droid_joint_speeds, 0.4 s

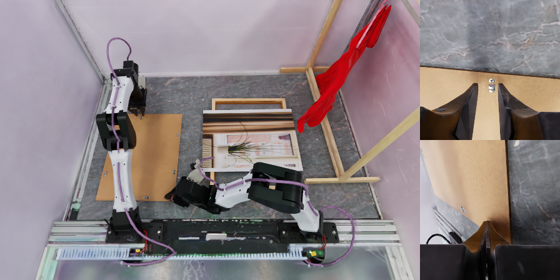R joints 76 119 59 24 17 88, 135 197 15, 45 68 -58, -13 -59 -80, 0. L joints 4 151 143 -70 -4 5, 517 358 25, 20 7 -98, 1 -100 -7, 25. Camera -163 10 952, 50 3 -87, 0 -100 -3

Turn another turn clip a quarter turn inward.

[0.00, 0.00, 0.00, 0.00, 0.00, 0.00, 1.00, -0.16, -0.20, -0.22, -0.05, 0.04, -0.14, 0.70]
